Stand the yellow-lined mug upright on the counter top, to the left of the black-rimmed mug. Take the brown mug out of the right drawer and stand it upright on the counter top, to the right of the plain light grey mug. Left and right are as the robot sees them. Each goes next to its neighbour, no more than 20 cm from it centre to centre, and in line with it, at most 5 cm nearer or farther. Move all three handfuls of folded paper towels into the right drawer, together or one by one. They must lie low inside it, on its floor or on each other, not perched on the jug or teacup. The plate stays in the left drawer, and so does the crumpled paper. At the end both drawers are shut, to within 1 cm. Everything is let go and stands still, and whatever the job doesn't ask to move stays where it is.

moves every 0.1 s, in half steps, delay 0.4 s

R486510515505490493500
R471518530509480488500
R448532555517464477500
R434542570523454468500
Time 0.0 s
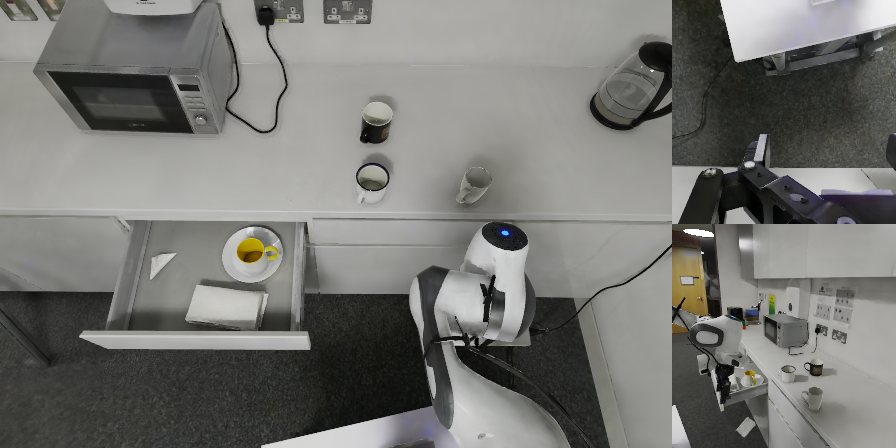C563 R567735307501597477400502500087e539634210

R424550580527448463500
R419554583529446462500
R418556586529444462500
R419556588530444464500
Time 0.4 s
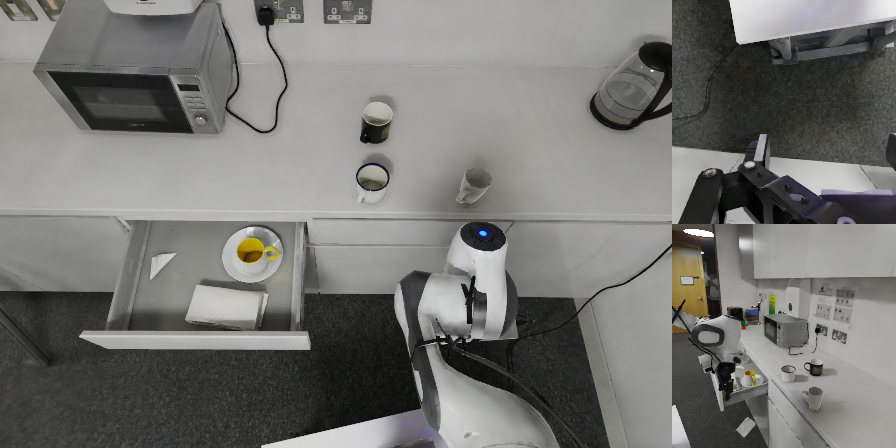C563 R561739313512598485401510487087e539633211

R417558592529442467500
R414560595530442469500
R414560595528444472500
R418562593527446475500
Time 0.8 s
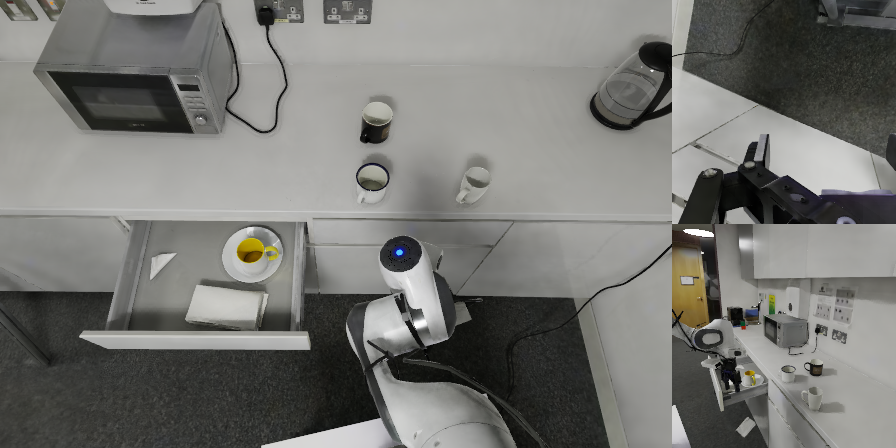C563 R548746327533594507413533462087e536633216

R422562593526450481500
R424560597523452484500
R422560600524454489500
R419560604523454492500
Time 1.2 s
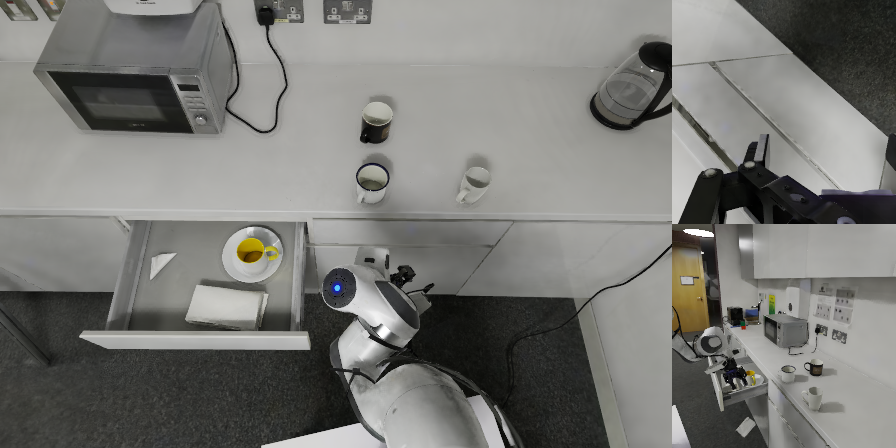C563 R535754339543584533436554445087e533632227

R416566606524452493500
R413570610523450496500
R407574615525448495500
R401578621527446494500
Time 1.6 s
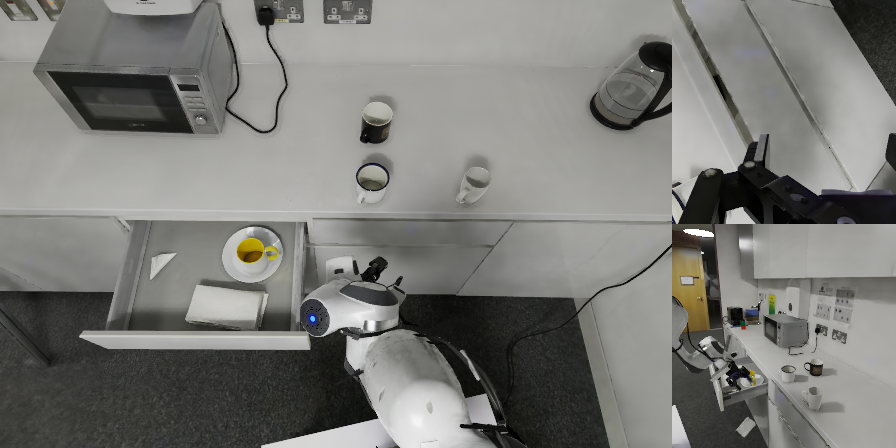C563 R524762351540574554457568440087e531633243

R394580625528444493500
R389582624529444495500
R401574610526452497500
R416566594520458498500
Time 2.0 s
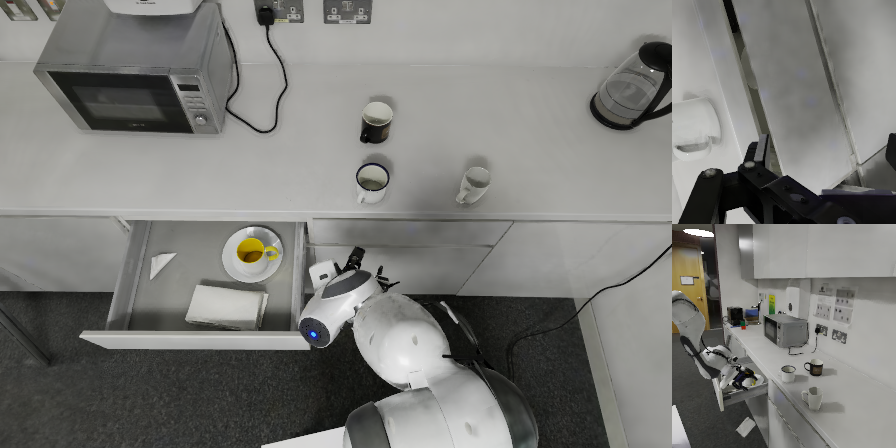C563 R513771365525564573478577440087e530639261

R445544564513474499500
R467522542507486500500
R482504524505494501500
R487494514
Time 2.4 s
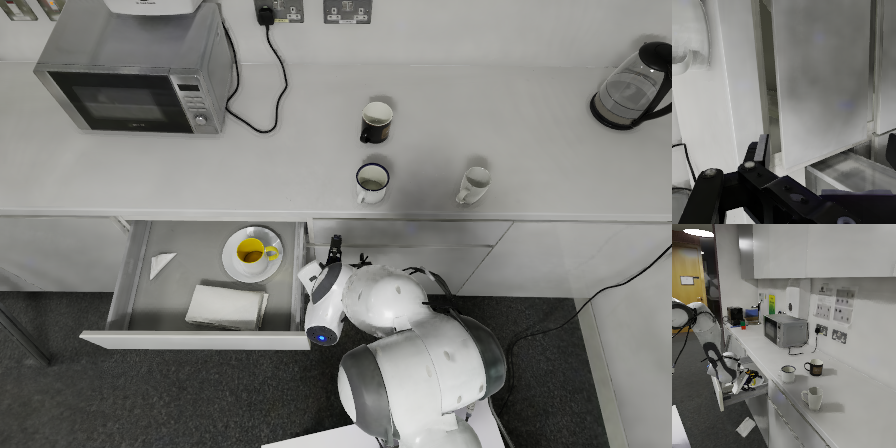C563 R499782380506553585497585447087e529648277

R490490510
R491492508
R494494506
R498498504
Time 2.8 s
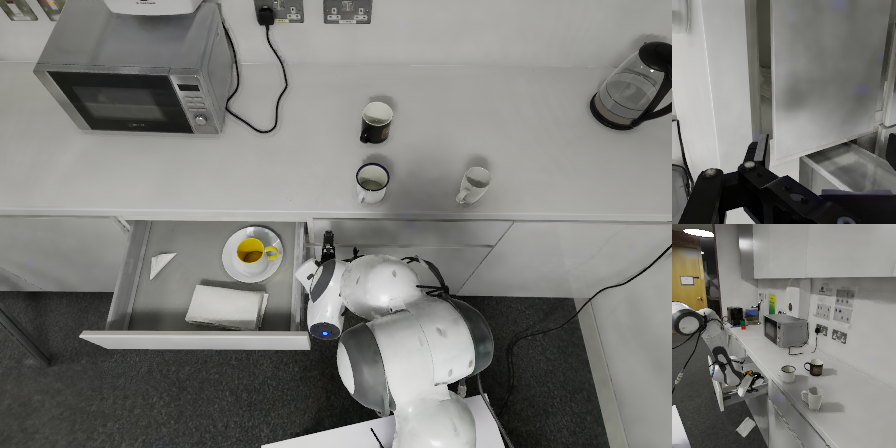C563 R496786384502551586500586449087e528653283

hold
hold
hold
hold
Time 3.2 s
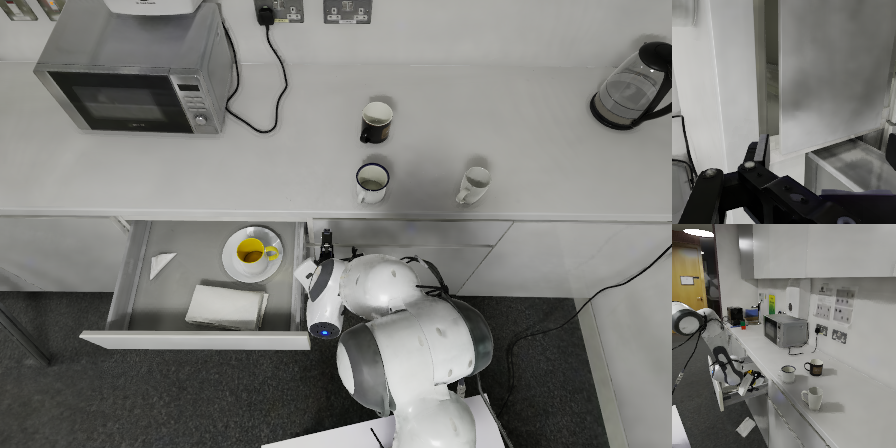C563 R495785385500550587500587450087e528653283

R504516519
R507530535
R509542552
R512552562
R512550560
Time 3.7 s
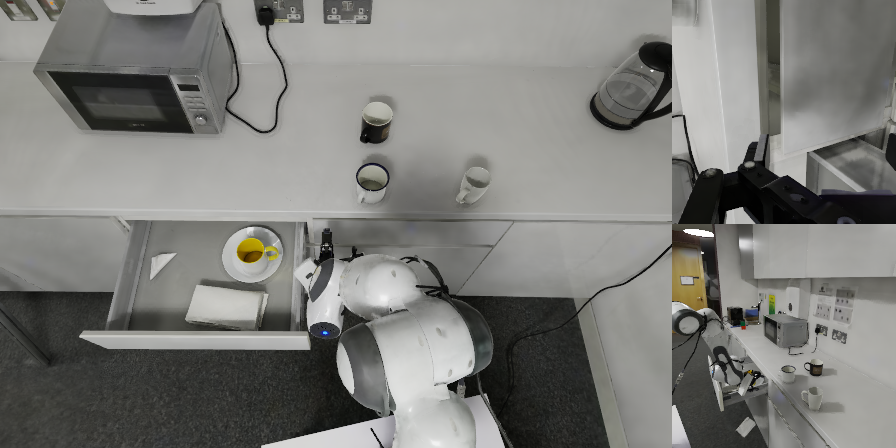C563 R495785386500550587500587450087e528654284

R509544555
R504536546
R502530540
R501526534
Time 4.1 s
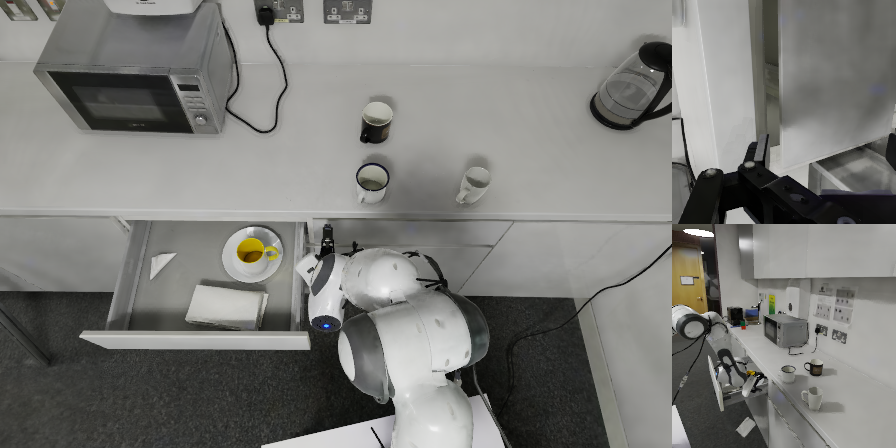C563 R496789393500549587499587451087e529659288

R503524529495498496500
R504524523494498497500
R503524517494496497500
R503522505491496496500
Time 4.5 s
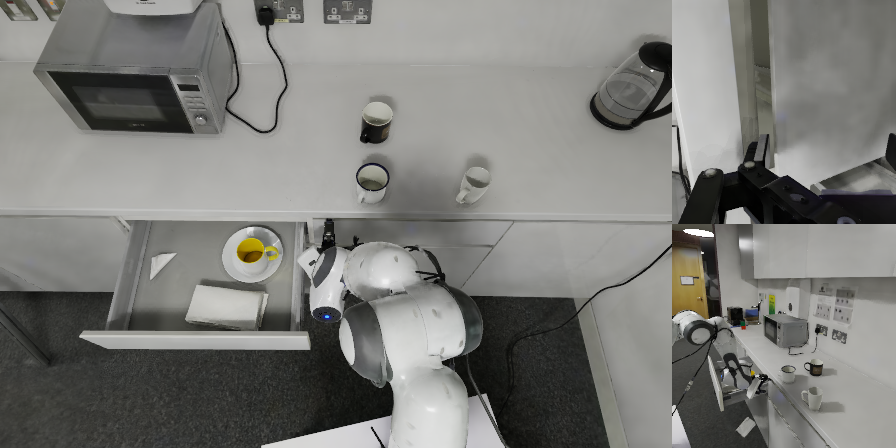C563 R496793399501548588498588452087e529665293

R504520495488496495500
R504516484481496495500
R505516472476498495500
R505514453472498495500
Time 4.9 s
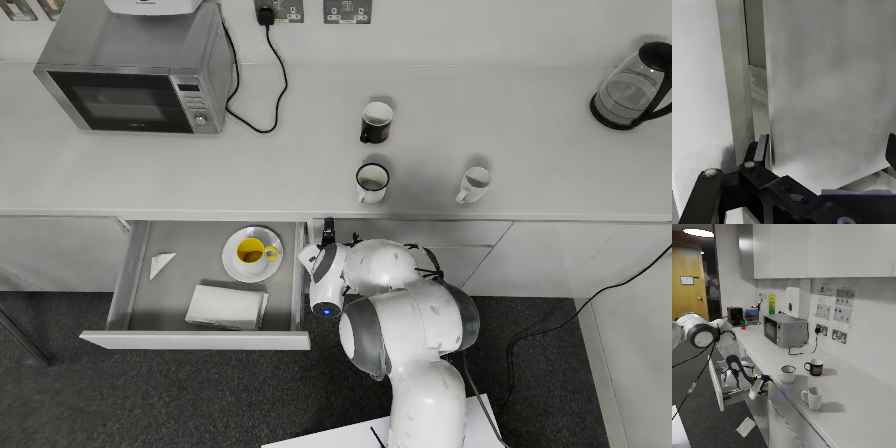C563 R496796402501548588498588452087e530667295

R505514437467500496500
R505512405461498497500
R506510377459498496500
R505510345463498496500
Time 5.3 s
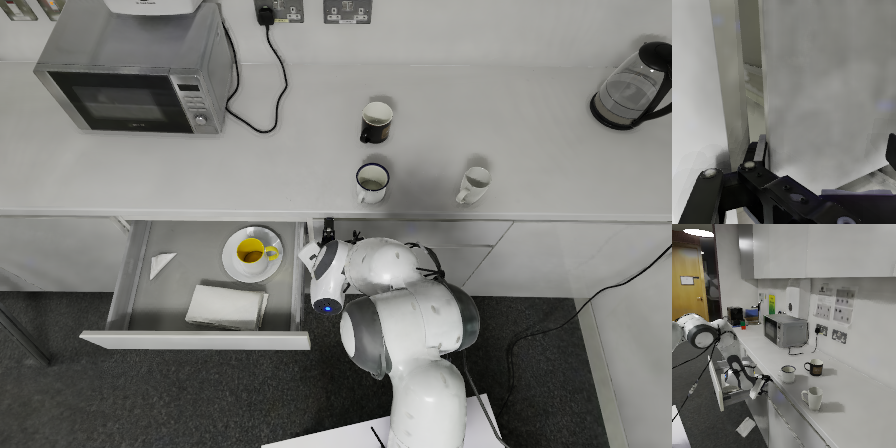C563 R496796401500552585498585448088e530667295

R506510321468498497500
R506510305475498496500
R506510294477500497500
R504510290480502498500
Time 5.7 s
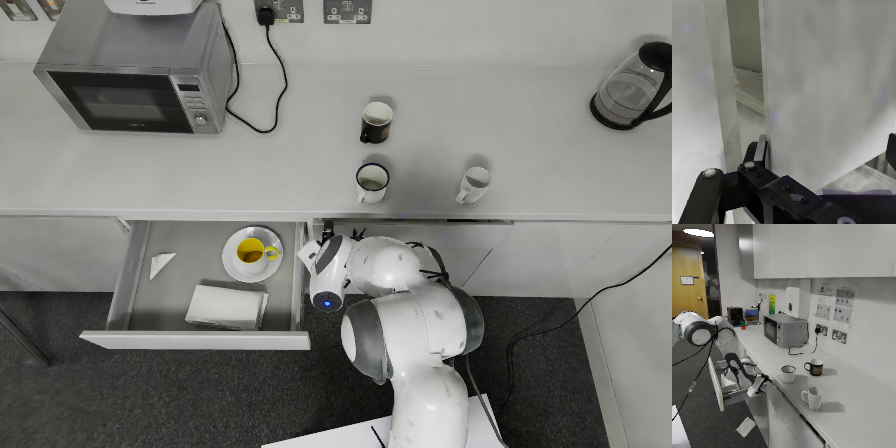C563 R495796393500562578498578438087e530663292

R506510289483502498500
R505510292485502497500
R506510294486502499500
R505510296487502498500
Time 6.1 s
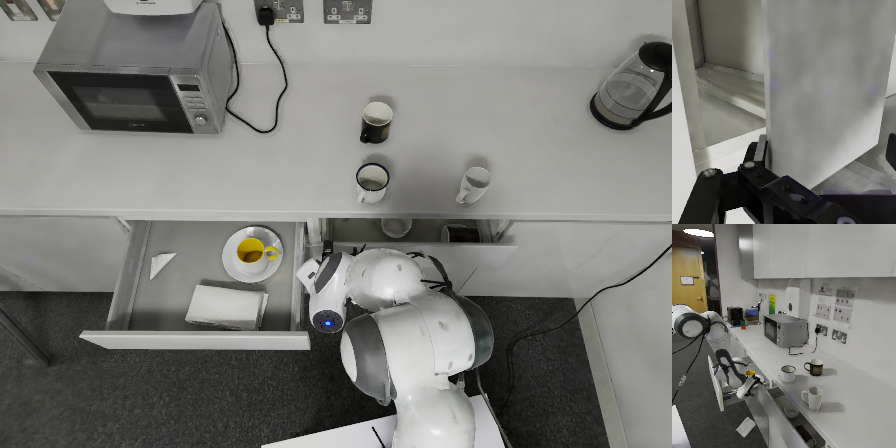C563 R495796373499568574500574432088e529654284

R506508298487502498500
R507508307487502498500
R506508317487502498500
R507502344489502497500
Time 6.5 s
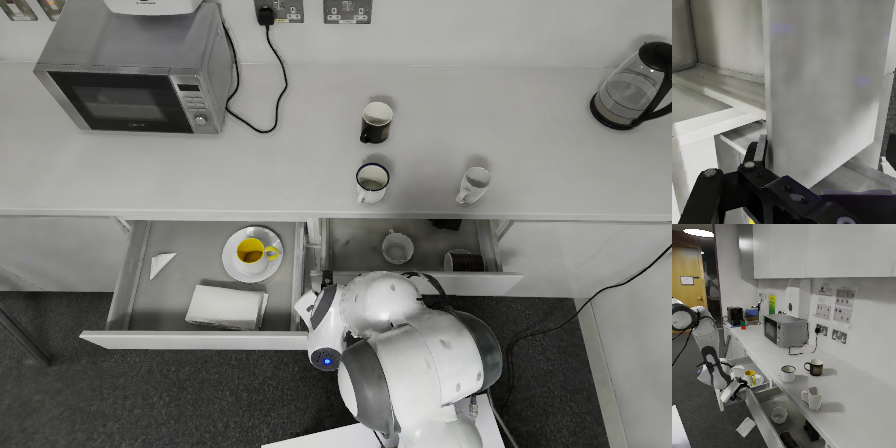C563 R495795350499570571500571430088e528647274

R506496370491502496500
R511466418493502495500
R512438461494502494500
R540412502500508484500
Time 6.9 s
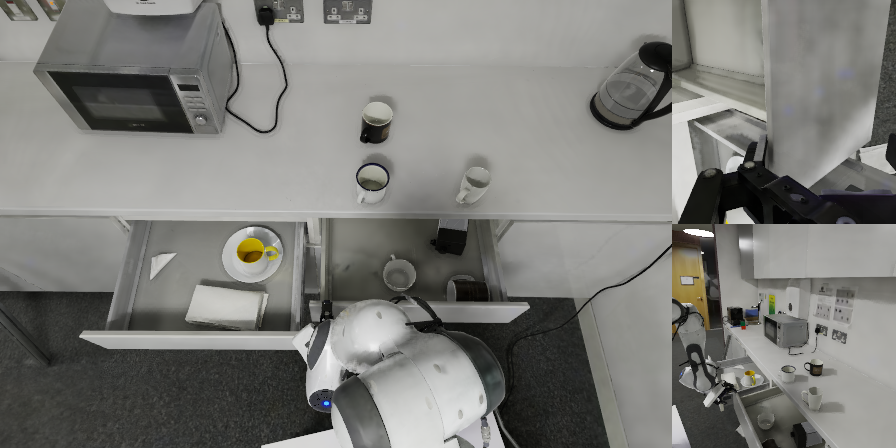C563 R495795329499572569499569428088e526641265

R566394531505512472500
R595392540507516459500
R611396540506518455500
R607410533505516456500
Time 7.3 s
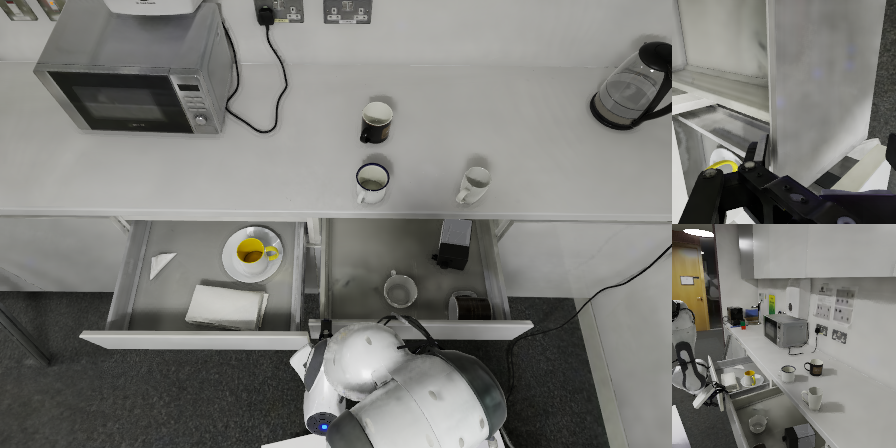C563 R495792321501574567500567426087e525637256

R599420528505514460500
R571446515502510471500
R545466502500506484500
R527482491499504491500
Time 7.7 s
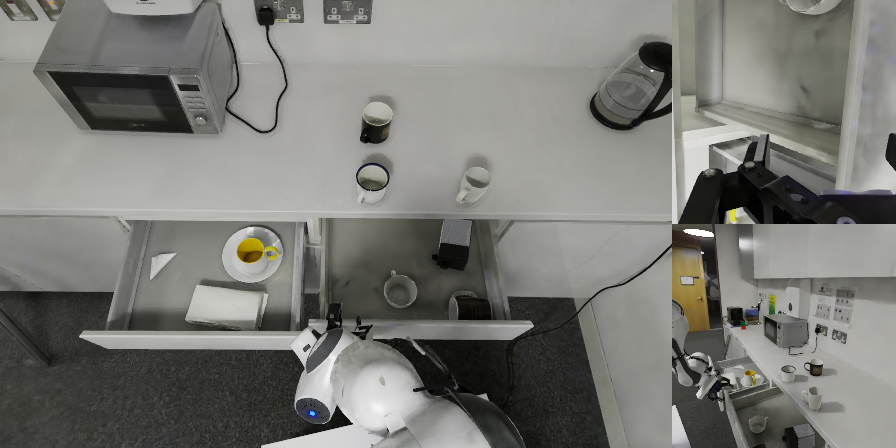C563 R508778330521568570508570429087e526634244

R520488491499504494500
R517490490497504495500
R516490491498504497500
R512490493
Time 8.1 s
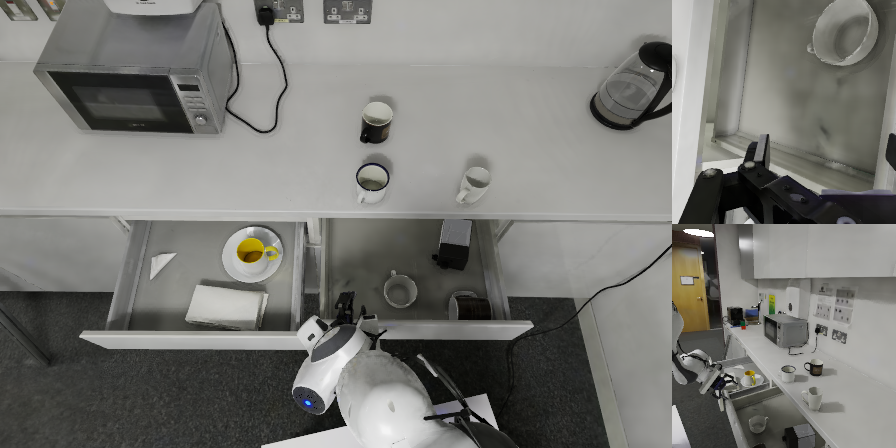C563 R515772333530564570513570430087e527633238

R508492493
R504496495
hold
hold
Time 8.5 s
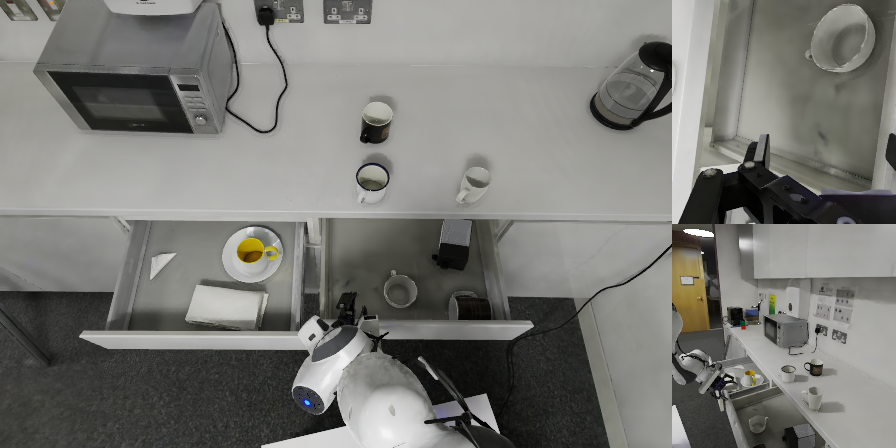C563 R516772332532564570513570429087e527633237

R496502500
R496504500
R496504500
R494504501
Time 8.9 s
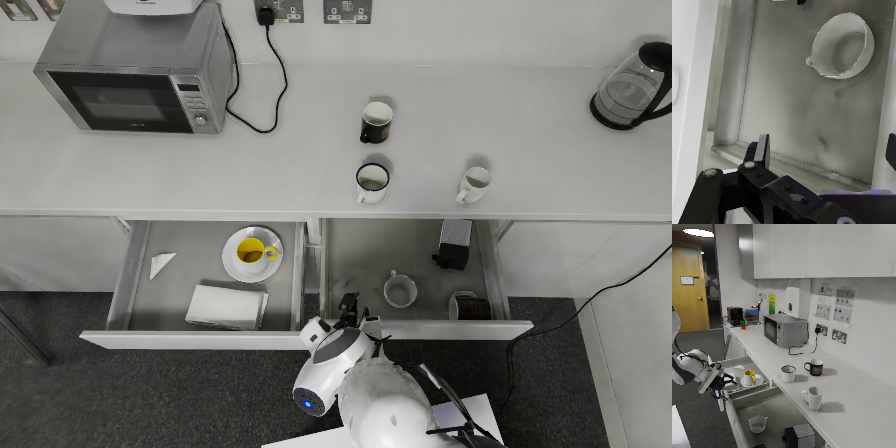C563 R517771332533564570514570430087e527632235

R496502500
R496502500
R497502502
R497500502
R497500502
R521510513490506494460
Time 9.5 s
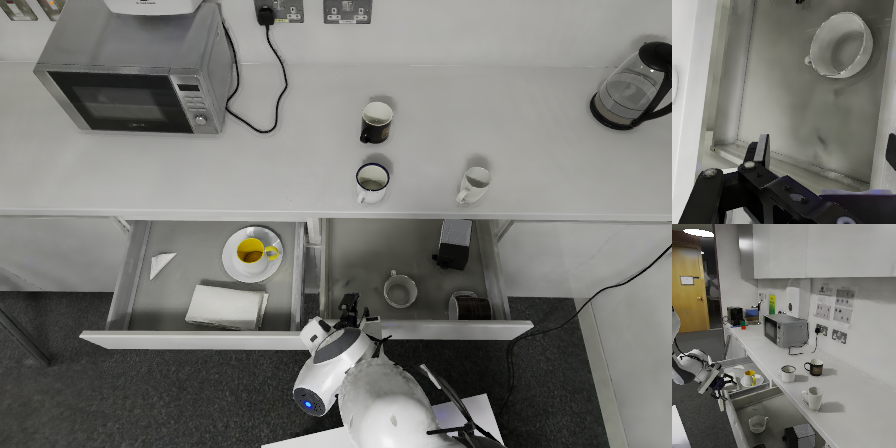C563 R517771331533564569513570429087e527632235

R545520523481510488460
R582536538466520478460
R609552550456526472464
R629564560449530467473
R638574564444532463482
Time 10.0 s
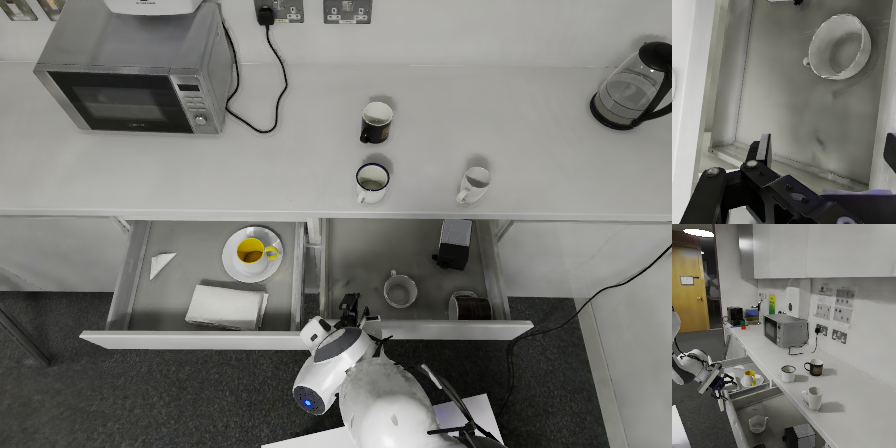C563 R519771332536565567514567427076e528633237

R640580563441534462491
R639586561441534462500
R634590552449528467500
R629592544456524472500
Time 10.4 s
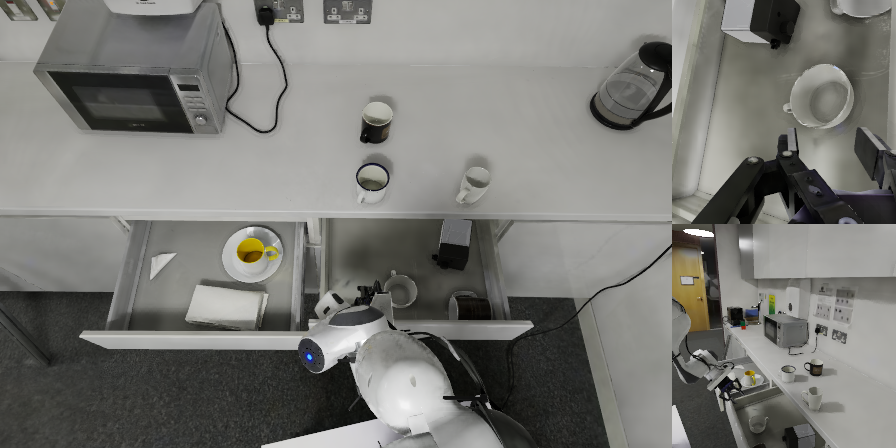C563 R537775339554571545511547413040e531635249

R622594527468518481500
R616590514479512487500
R604580505488506491500
R594570504495502491500
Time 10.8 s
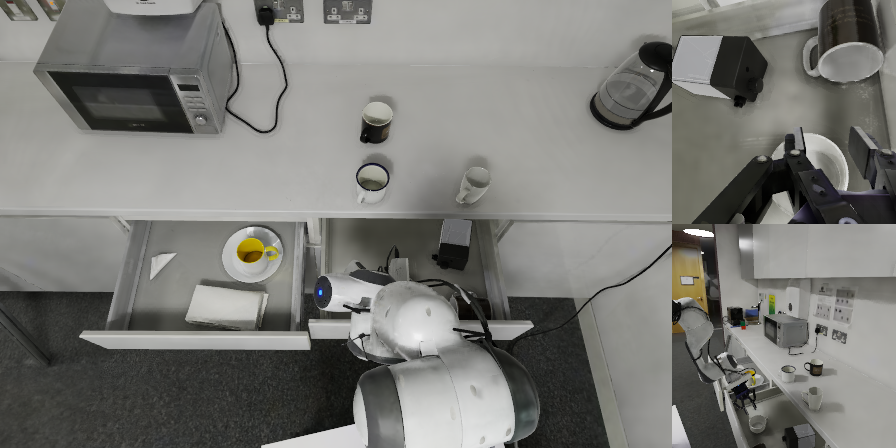C563 R558784347570569518503522403039e535643269

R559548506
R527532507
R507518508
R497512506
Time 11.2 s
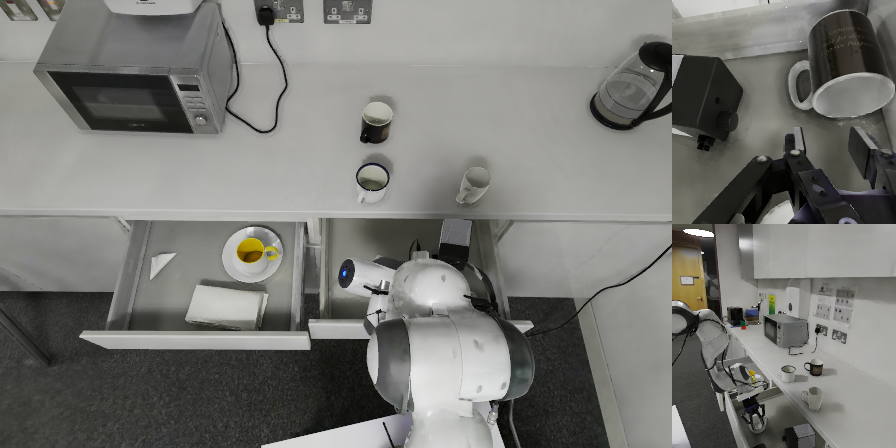C563 R575795348574567507498513401039e540651281

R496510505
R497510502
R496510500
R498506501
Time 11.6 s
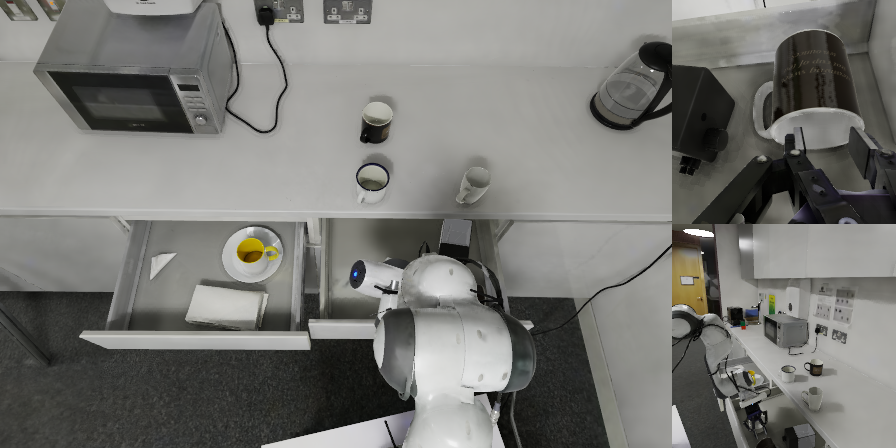C563 R579798348575566507498512401039e542654284

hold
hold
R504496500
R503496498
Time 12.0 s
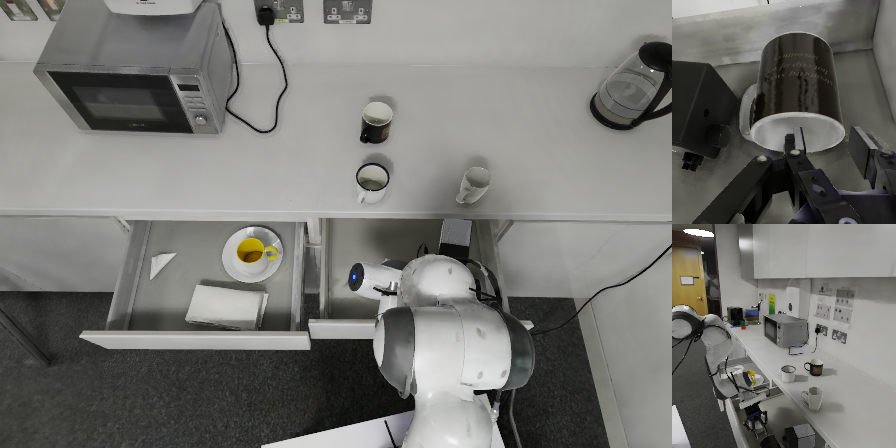C563 R578800349575566508499514401039e542655284

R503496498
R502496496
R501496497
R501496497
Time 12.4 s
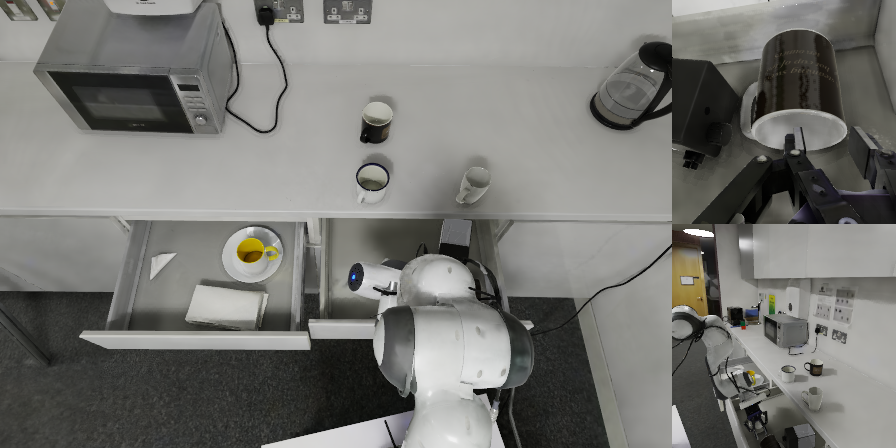C563 R578800349575566508499514401039e542655285

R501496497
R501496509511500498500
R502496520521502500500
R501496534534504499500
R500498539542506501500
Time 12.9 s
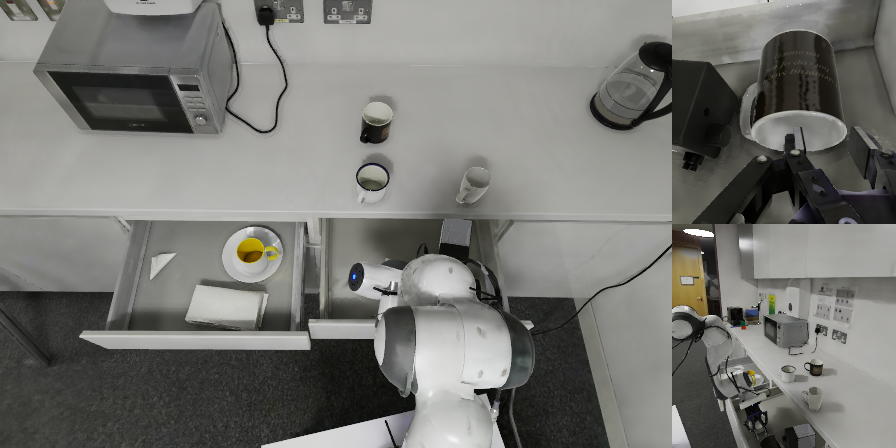C563 R578800349575566508498514401039e542655285

R500502544545506502500
R499506547547506501500
R509516543539504500500
R517522541532504500500
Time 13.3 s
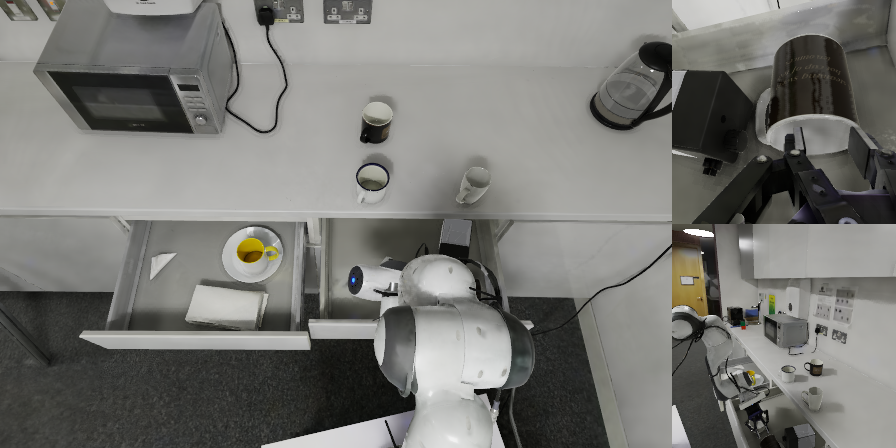C563 R579798353576563516498528404039e542655285

R527530535521504500500
R536536530513502499500
R536534526507502500500
R533534521
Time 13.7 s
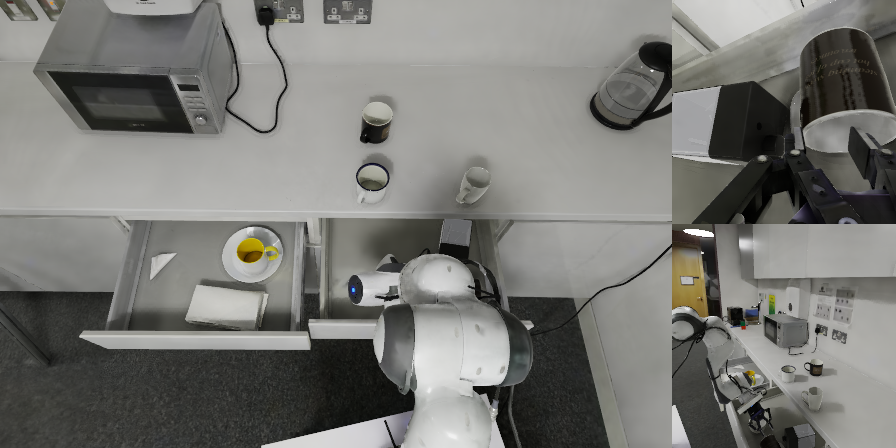C563 R579798359576558528496548412039e542657286

R523528517
R516524512
R509520508499500503461
R506516506499498503461
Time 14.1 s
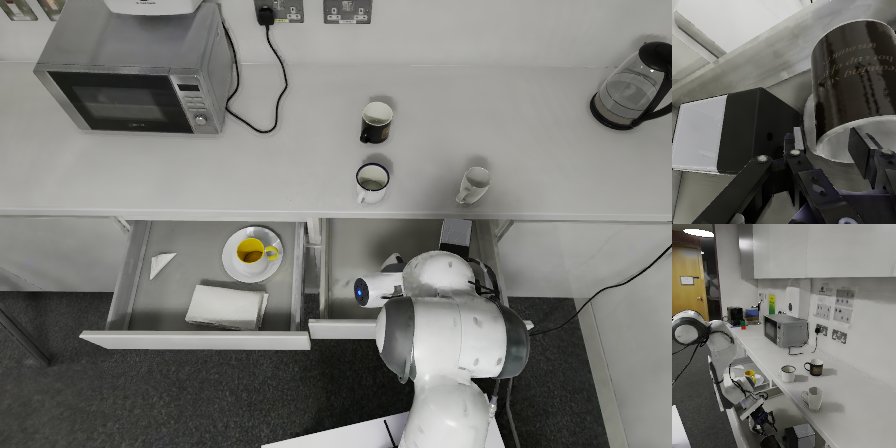C563 R585802363577556530495553415039e543660290

R503514505499498503463
R502512503500500504473
R504512502500500504482
R504512502500500504491
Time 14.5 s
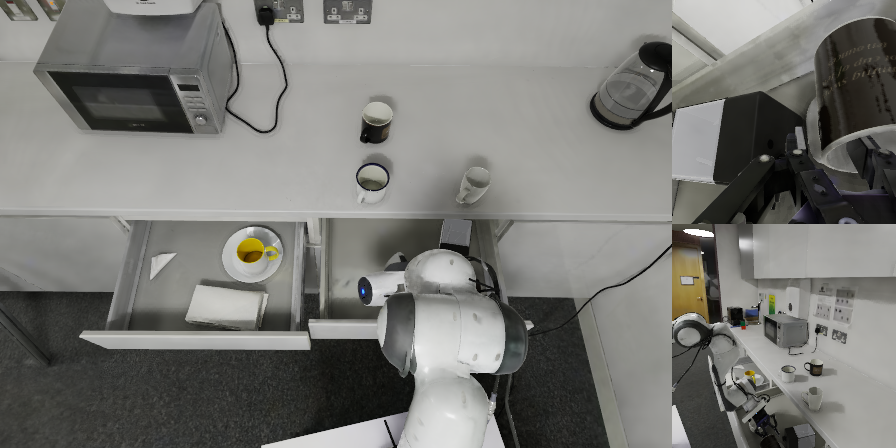C563 R586804364577556530495553415028e544662291

R502510496498500508492
R501506495498498513492
R499494491498498524492
R499482487499498535492
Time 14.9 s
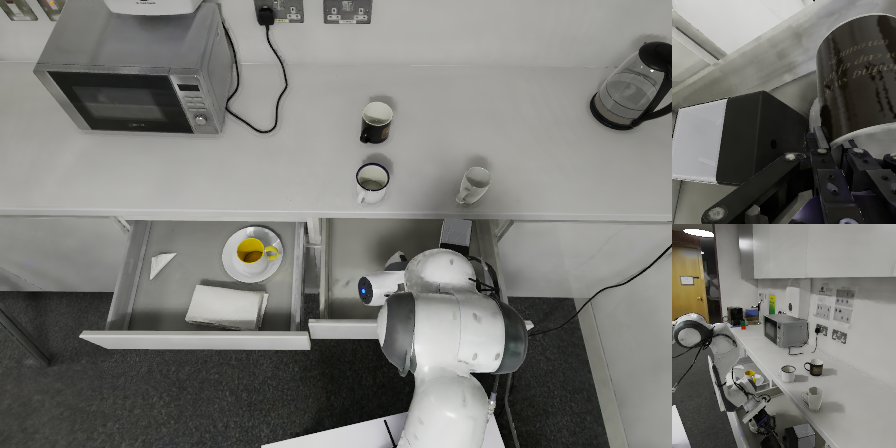C563 R587803365577555531495554416008e544662291

R496468481499498547492
R493456476499498554492
R492446474499498558492
R489436472501498557492
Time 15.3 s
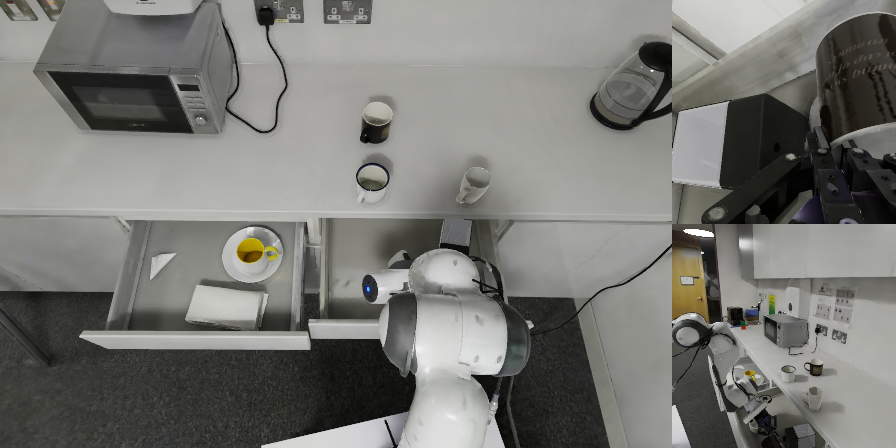C563 R588803365573561531491554416008e546660289

R491426473500498553492
R493416476501500546492
R500408484501498534492
R505402488503498526492
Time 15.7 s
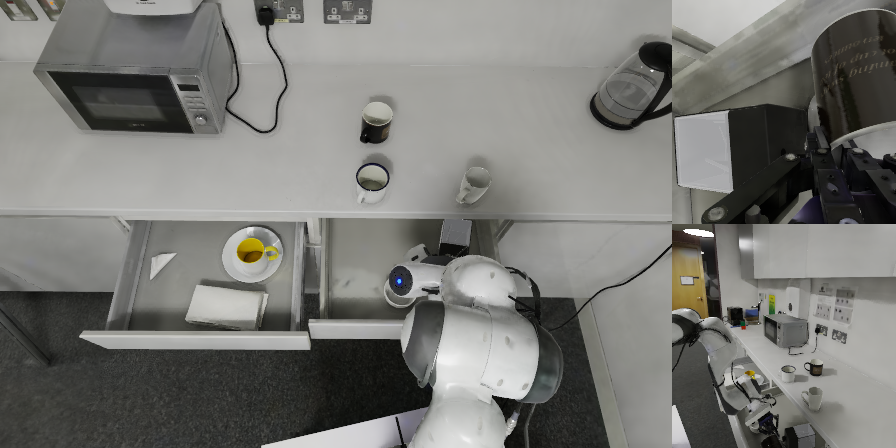C563 R589799364552579532476549416008e553655282

R505404488502498520492
R504406486503496517492
R503410485502496515492
R502412483501496513492
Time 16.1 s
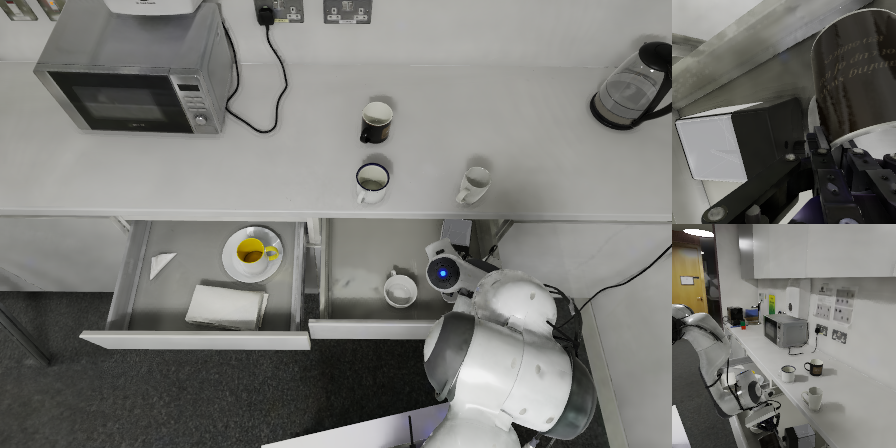C563 R590790363533589532464543417008e558650273

R502414480500496512492
R503416477500496512492
R504418475497496511492
R507420473494496510492
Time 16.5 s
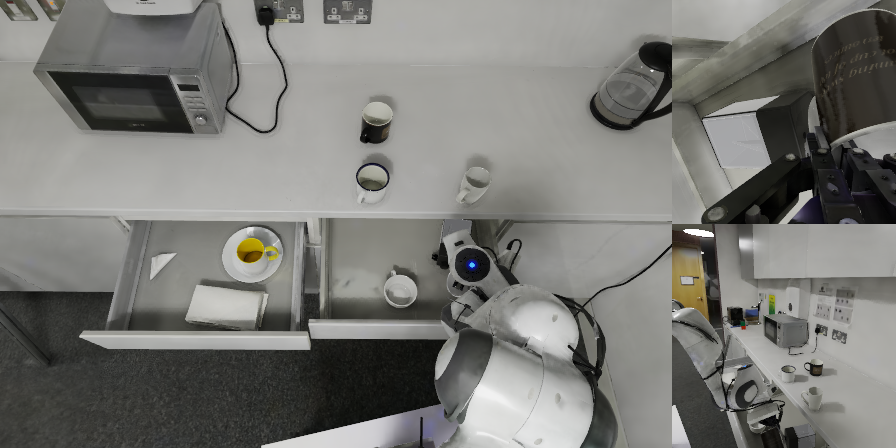C563 R592780363523591533459540418008e560645265

R500440472493496504492
R494460473493494500492
R488478475495496499492
R484488477495496499492
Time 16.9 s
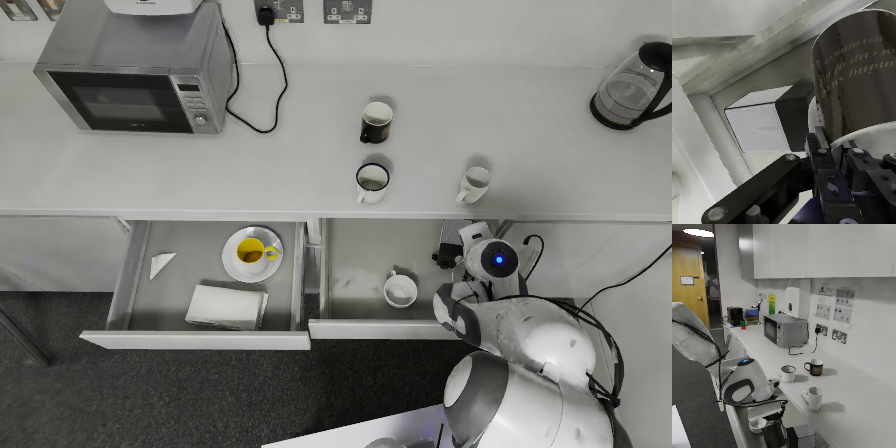C563 R595770364515592536456539419008e560641258

R486488480495496499492
R488486484495498499492
R491486484495498496492
R496486489
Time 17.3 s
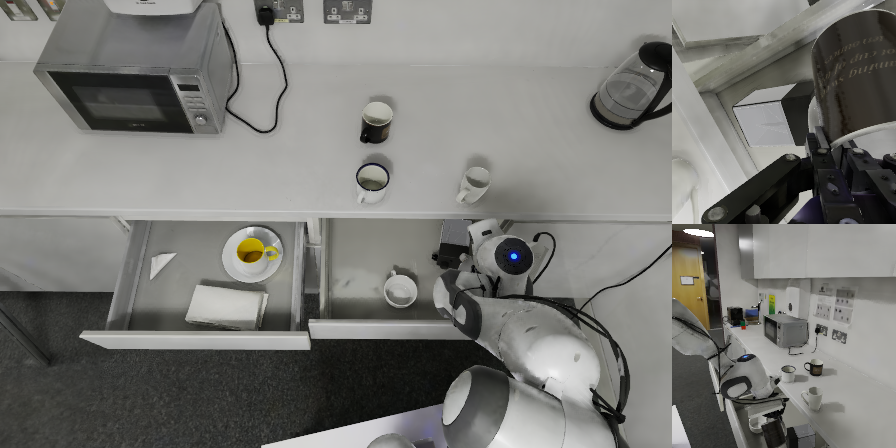C563 R596766363514592536456538418008e558640254

R498492492
R500496496
R500502500
R500504504
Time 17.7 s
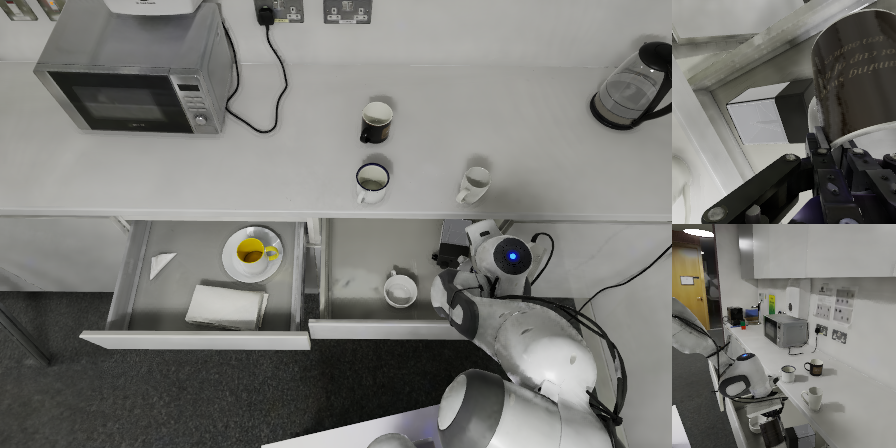C563 R594765361514593534458537417008e557639253

R499504505
R500504507
R500504507
R501504506
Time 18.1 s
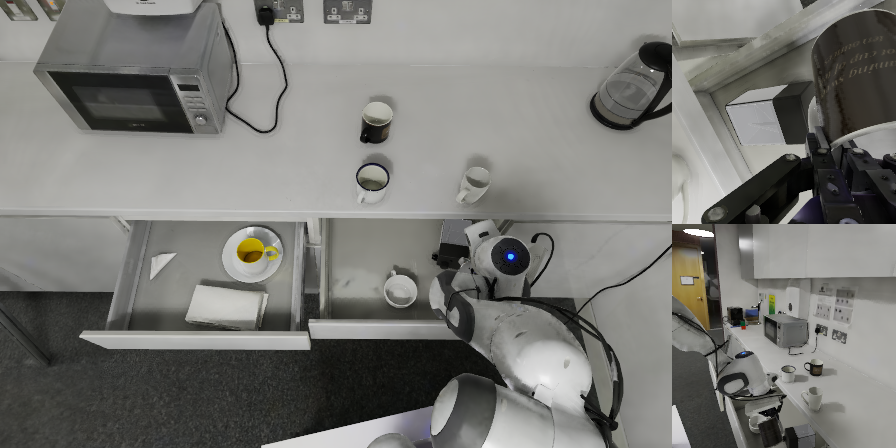C563 R594764360515593533458537417008e555638252

R501504506
R503504505
R503502505
R501500506
R501500506
R501498506
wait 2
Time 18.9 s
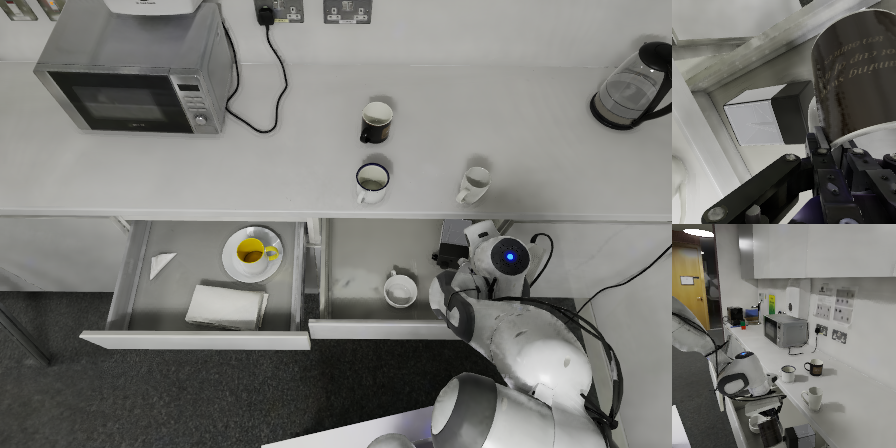C563 R594765360515593533458536417008e555638253

hold
hold
hold
R512490505504510507492
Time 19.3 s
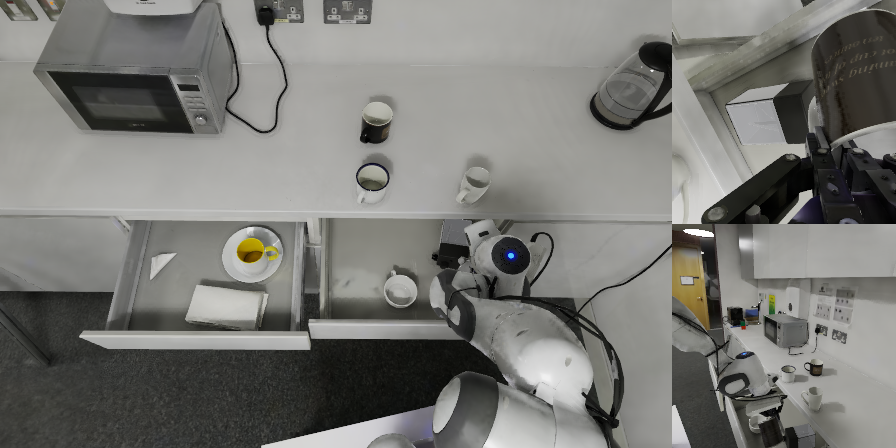C563 R594765361515593534458537417008e556638253

R527480510508520514492
R549462521515534522492
R564450528518542527492
R576444532520548530492
R578442536522552534492
R577442539523552535492
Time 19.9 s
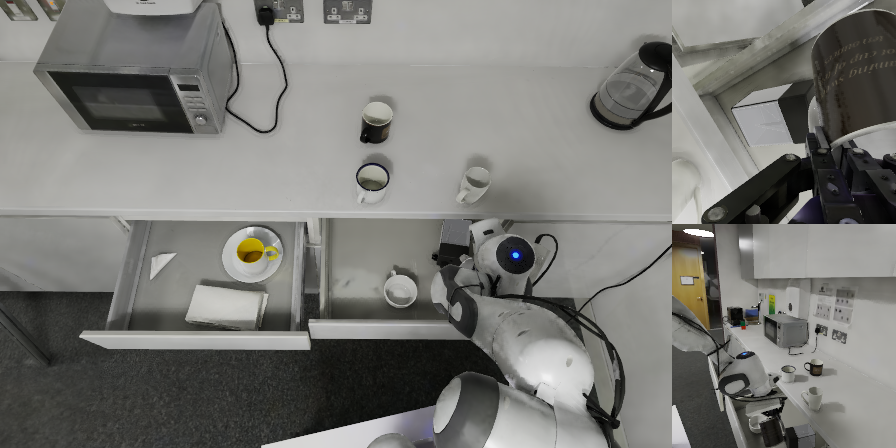C563 R597762362513592536448537423008e556638252

R577442541524554537492
R576442544525556539492
R574442549526556541492
R574444561526558541492
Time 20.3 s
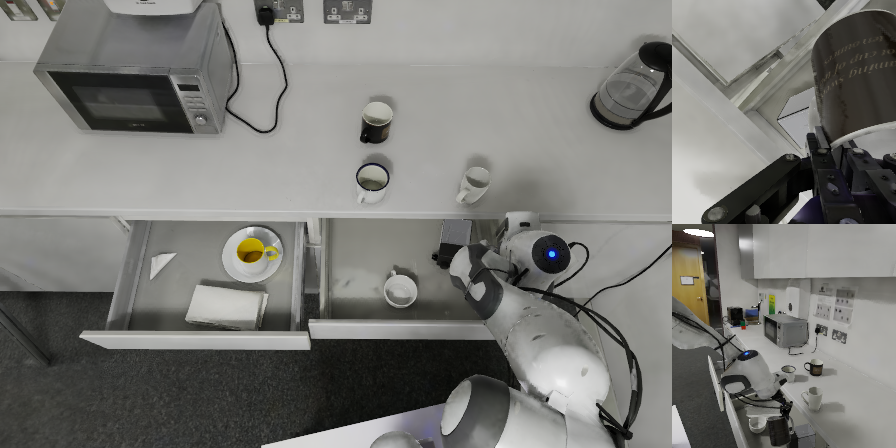C563 R610753367511589543425536445008e559639251

R574448573526558541492
R569458596524556542492
R566470615523552540492
R553486636520544535492
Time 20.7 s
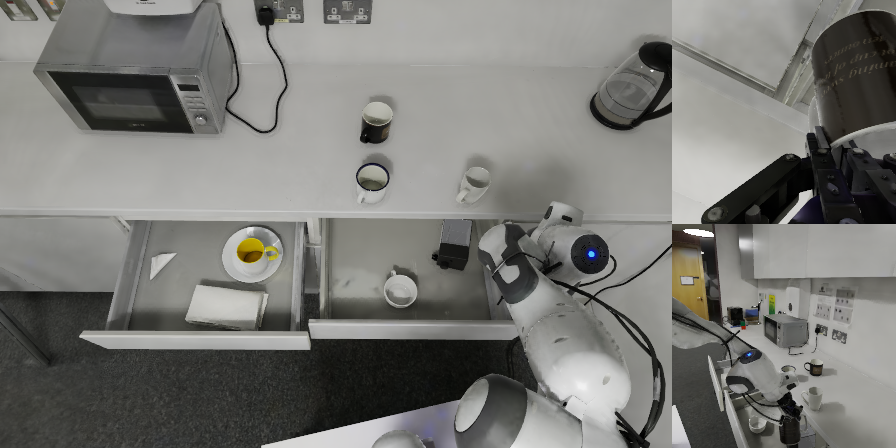C563 R622744373510585552407527474008e563641252

R543502648517538529492
R535514653514532524492
R533520654512528521492
R531532627510522517492
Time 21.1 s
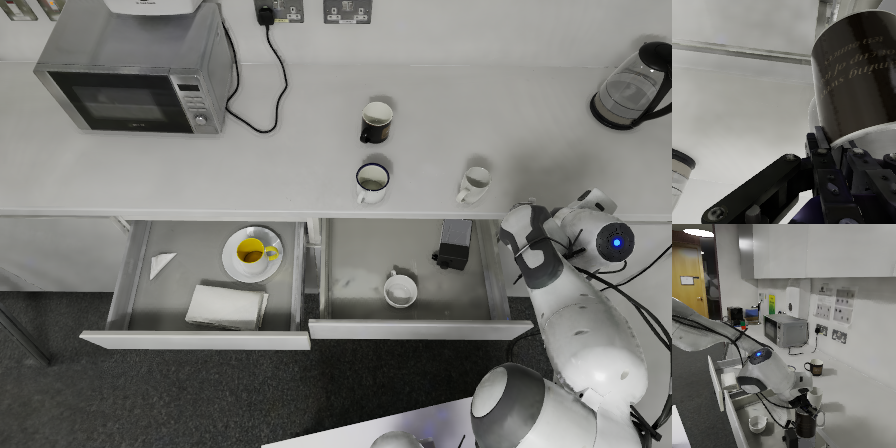C563 R632737387511580559401511503008e569646258

R531540602507516512492
R527550563502510508492
R524552534500506504492
R519542517
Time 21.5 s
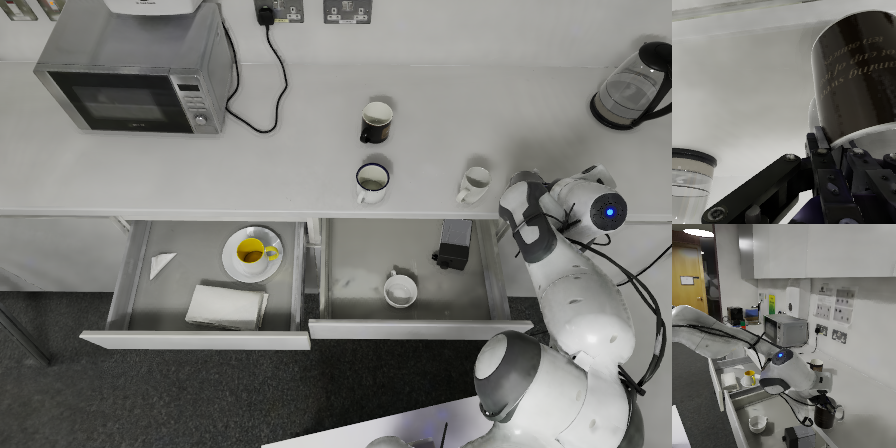C563 R635738407512576563402500518008e574655270

R516532507
R512516505
R507506505
R506506503
